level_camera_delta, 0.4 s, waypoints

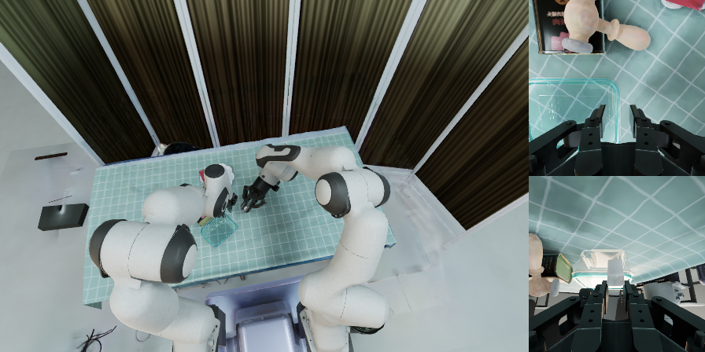R -98 1114 550, -59 56 -58, 70 0 -71, 17. L -184 1112 527, -1 100 0, 71 1 70, 28. Camera 1216, -1 84 54, 100 1 0

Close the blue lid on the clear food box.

R500500500500500500483 L497523501500500500500
